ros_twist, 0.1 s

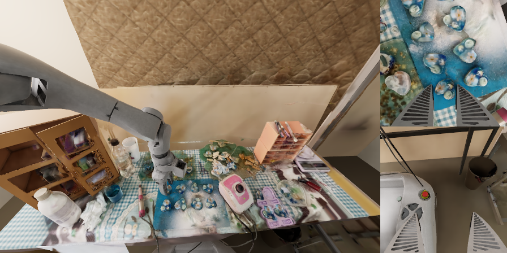R 25 -341 -198, 49 2 -87, -1 -100 -3, 119. L 387 133 20, 0 0 -100, -96 29 0, 50. Base. Camera 53 27 618, 81 0 -58, 0 -100 0

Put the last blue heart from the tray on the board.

right_twist: {linear: {x: 0.000, y: 0.000, z: 0.000}, angular: {x: 0.00, y: 0.00, z: 0.00}}
right_gripper: {position: 0.119}
left_twist: {linear: {x: -0.001, y: 0.004, z: 0.010}, angular: {x: 0.00, y: 0.00, z: 0.00}}
left_gripper: {position: 0.055}
cmd_vel: {linear: {x: 0.000, y: 0.000}, angular: {z: 0.00}}
